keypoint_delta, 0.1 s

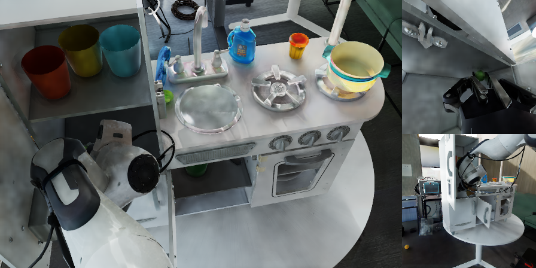R -298 814 542, -57 62 54, -69 -1 -72, 33. Camera 1200, 0 81 59, 100 1 0

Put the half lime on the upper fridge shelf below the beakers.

R500498500477500476522501524
